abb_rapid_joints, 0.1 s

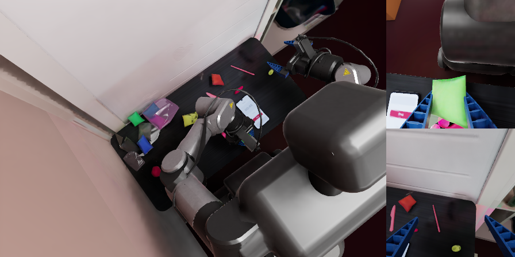R joints 19 -7 -26 -121 123 -57 42, 341 -313 191, 79 22 -57, 26 -97 -2, 101. L joints -49 12 -70 -66 -98 -74 31, 153 -58 54, -55 -27 -79, -17 96 -21, 40. Camera 155 207 1243, 13 -10 -99, -58 -81 0
T_ROB_R: MoveAbsJ [19.4,-7.3,-26.4,-121.4,122.8,-57.1,42.3], vmax, fine, tool0;
T_ROB_R: g_MoveTo 101.0;
T_ROB_L: MoveAbsJ [-49.2,12.4,-69.7,-66.5,-97.7,-73.8,30.9], vmax, fine, tool0;
T_ROB_L: g_MoveTo 40.4;

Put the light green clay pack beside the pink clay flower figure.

T_ROB_L: MoveAbsJ [-49.1,11.7,-69.9,-64.4,-97.4,-73.3,32.3], vmax, fine, tool0;
T_ROB_L: g_MoveTo 0.0;
